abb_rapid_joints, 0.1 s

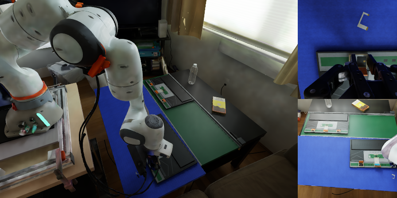R joints -35 66 0 -113 0 178 -37, 405 -286 59, -2 1 -100, -2 100 1, 27. Camera 236 -642 856, 30 69 -66, 92 -40 0
MoveAbsJ [-34.9,65.7,-0.2,-113.3,0.3,177.7,-36.9], vmax, fine, tool0;
g_MoveTo 27.5;

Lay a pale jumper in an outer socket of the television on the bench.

MoveAbsJ [-35.9,66.5,0.5,-112.4,-0.6,179.0,-38.3], vmax, fine, tool0;
g_MoveTo 0.0;
